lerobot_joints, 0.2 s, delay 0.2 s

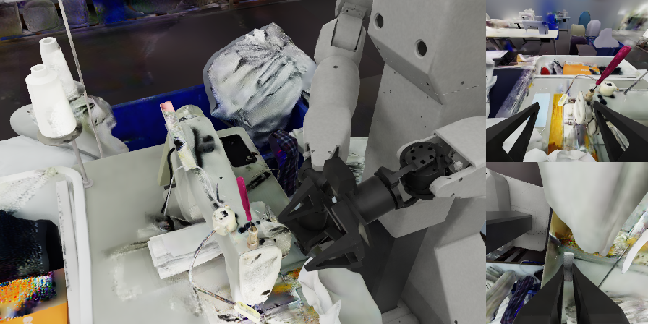R joints -6 -12 56 89 73 -38 79, 320 80 14, 3 0 -100, 96 28 2, 13. L joints -32 3 2 -126 5 26 1, 439 233 270, 93 -3 -37, -3 -100 3, 89. Camera 666 594 781, -27 -71 -65, -93 37 0
{"right_j1.pos": -5.6, "right_j2.pos": -12.4, "right_j3.pos": 55.7, "right_j4.pos": 88.6, "right_j5.pos": 73.1, "right_j6.pos": -38.3, "right_j7.pos": 78.7, "right_grip.pos": 14, "left_j1.pos": -31.7, "left_j2.pos": 3.2, "left_j3.pos": 1.7, "left_j4.pos": -125.8, "left_j5.pos": 4.7, "left_j6.pos": 26.2, "left_j7.pos": 1.3, "left_grip.pos": 99}

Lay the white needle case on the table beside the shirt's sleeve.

{"right_j1.pos": -5.3, "right_j2.pos": -12.6, "right_j3.pos": 55.6, "right_j4.pos": 88.9, "right_j5.pos": 73.1, "right_j6.pos": -38.6, "right_j7.pos": 79.0, "right_grip.pos": 10, "left_j1.pos": -31.7, "left_j2.pos": 3.2, "left_j3.pos": 1.7, "left_j4.pos": -125.8, "left_j5.pos": 4.7, "left_j6.pos": 26.2, "left_j7.pos": 1.3, "left_grip.pos": 99}
